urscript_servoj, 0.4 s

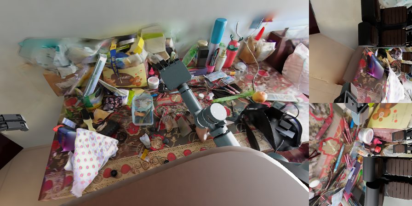R joints 115 -88 -99 -87 -79 1 61, 563 -259 160, 46 -18 -87, -83 25 -49, 72, tips -76 -65 115, -91 -147 119, -70 -163 116, -14 -81 61, 5 -92 54. L joints -114 -71 -135 86 -95 -118 -95, 413 361 213, 25 9 -96, 64 -76 10, 114, tips -78 57 118, -104 184 107, -80 198 103, -12 82 60, 8 92 53. Torso joints 78. Base. Head -22 49. Camera 58 -22 627, 61 -23 -76, -35 -94 0
servoj([2.0017, -1.5343, -1.7284, -1.5177, -1.3728, 0.0222, 1.0706]) # right
rq_move(128) # right
set_thumb([-0.076, -0.065, 0.115]) # right
set_index([-0.091, -0.147, 0.119]) # right
set_middle([-0.070, -0.163, 0.116]) # right
set_ring([-0.014, -0.081, 0.061]) # right
set_little([0.005, -0.092, 0.054]) # right
servoj([-1.9894, -1.2420, -2.3594, 1.5054, -1.6526, -2.0552, -1.6623]) # left
rq_move(57) # left
set_thumb([-0.078, 0.057, 0.118]) # left
set_index([-0.104, 0.184, 0.107]) # left
set_middle([-0.080, 0.198, 0.103]) # left
set_ring([-0.012, 0.082, 0.060]) # left
set_little([0.008, 0.092, 0.053]) # left
set_torso([0.078])
set_base([0.000, 0.000, 0.0000])
set_head([-0.3827, 0.8544])

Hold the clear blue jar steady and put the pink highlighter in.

servoj([1.9645, -1.5280, -1.8041, -1.5180, -1.0660, 0.3037, 0.7224]) # right
rq_move(127) # right
set_index([-0.091, -0.146, 0.119]) # right
set_middle([-0.069, -0.162, 0.116]) # right
set_little([0.005, -0.092, 0.053]) # right
rq_move(54) # left
set_middle([-0.080, 0.197, 0.103]) # left
set_ring([-0.012, 0.082, 0.061]) # left
set_base([0.000, 0.000, 0.0006])
set_head([-0.3806, 0.8544])
